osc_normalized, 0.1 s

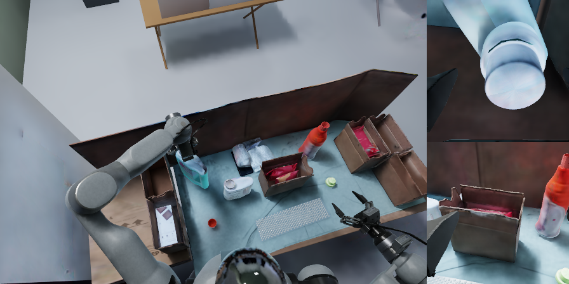R 301 -436 328, 88 40 -25, 42 -91 1, 98. L 571 193 265, 20 7 -98, -34 94 -1, 97. Camera 57 55 1307, 47 0 -88, -5 -100 -2

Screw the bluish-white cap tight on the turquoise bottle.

[0.000, 0.000, 0.000, 0.000, 0.000, 0.000, -1.00, 0.000, 0.005, 0.004, 0.056, -0.079, 0.261, -1.00]
